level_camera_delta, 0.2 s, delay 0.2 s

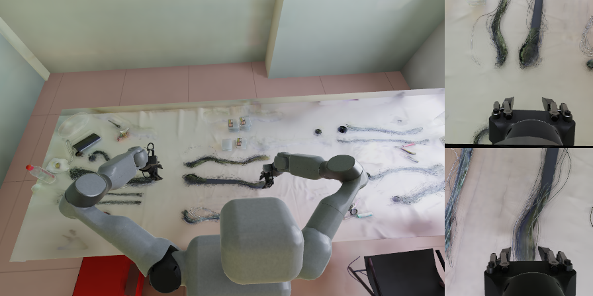R 206 1365 488, -24 97 -5, -21 -1 98, 56. L -370 1218 501, 16 98 15, 10 13 -99, 60. Camera 1393, -2 88 48, 100 2 0

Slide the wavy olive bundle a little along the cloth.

R499510501500500500501 L500500500500500500499
